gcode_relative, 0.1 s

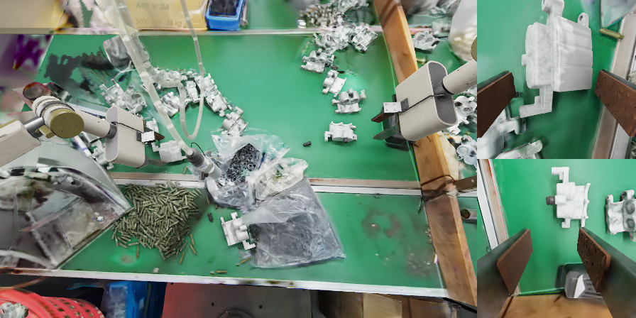R 656 -384 123, 2 19 -98, 100 -9 0, 46. L 610 251 34, 9 -38 -92, -97 -23 0, 83. Camera 360 -31 672, 34 5 -94, 4 -100 -4

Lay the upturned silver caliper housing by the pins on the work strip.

T1 G91 G1 X-1.7 Y-0.4 Z4.0 A0.0 B0.0 C0.0 S45.4
T2 G91 G1 X0.7 Y-1.2 Z-3.0 A0.0 B0.0 C0.0 S83.8
